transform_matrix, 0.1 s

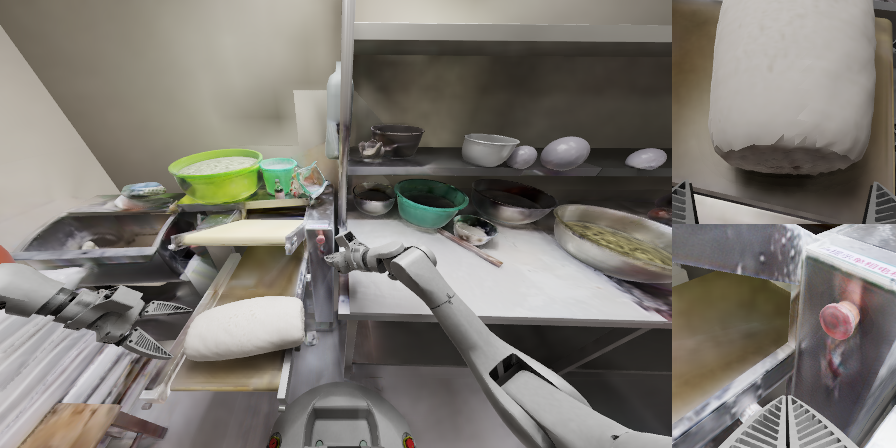R 592 58 58, 58 55 -60, 70 -71 3, 0. L 325 490 22, 14 -55 -82, -98 -20 -2, 119. Base. Camera 51 26 615, 81 0 -58, 0 -100 1
right matrix: 0.412 0.699 0.584 0.592 0.438 -0.714 0.546 0.058 0.799 0.031 -0.601 0.058; gripper: 0.000
left matrix: 0.154 -0.979 0.135 0.325 -0.808 -0.204 -0.552 0.490 0.568 -0.024 -0.823 0.022; gripper: 0.119
base: 0.000 0.000 0.000

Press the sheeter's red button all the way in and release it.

right matrix: 0.466 0.612 0.639 0.620 0.368 -0.791 0.490 0.063 0.805 0.007 -0.594 0.053
left matrix: 0.154 -0.979 0.136 0.325 -0.808 -0.204 -0.553 0.490 0.569 -0.024 -0.822 0.022; gripper: 0.120
base: 0.000 0.000 0.001
